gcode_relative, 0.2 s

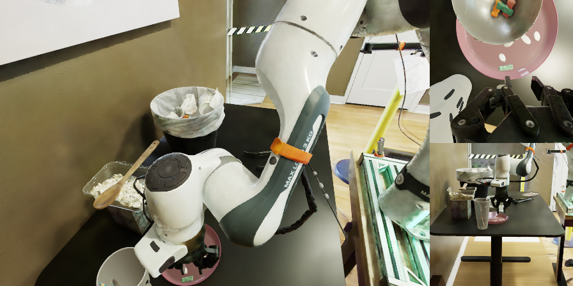R 507 367 81, 2 -2 -100, -92 -39 -1, 39. Camera 345 556 642, 33 -73 -60, -92 -38 -4

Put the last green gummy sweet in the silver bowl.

G91 G1 X6.8 Y-0.3 Z-8.4 A0.1 B0.1 C1.4 S39.2
